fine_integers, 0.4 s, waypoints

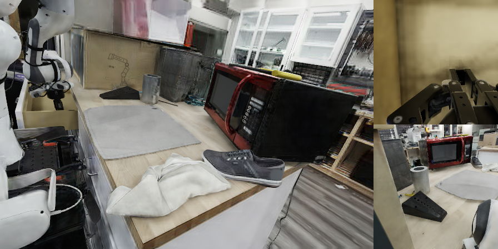R 204 454 -140, 10 0 -99, -6 100 -1, 15. Camera 134 -662 310, 61 70 -37, 78 -60 18
20442,45388,-13998,-934,30393,-118,1495

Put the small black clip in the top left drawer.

20419,45590,-14348,-909,30322,-46,0
